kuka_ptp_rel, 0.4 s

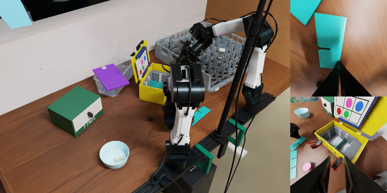R joints 0 100 69 -37 -51 -63, 378 -133 153, 26 76 -59, 95 -31 1, 29. L joints -39 87 39 -42 1 89, 171 117 16, 0 0 -100, -79 61 0, 0. Camera -356 698 881, 58 -48 -66, -63 -77 0

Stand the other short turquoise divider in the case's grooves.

R: GRIP(30.0)
L: PTP_REL {A1 0.01, A2 -0.04, A3 3.46, A4 -3.88, A5 0.38, A6 0.59}
L: GRIP(40.0)
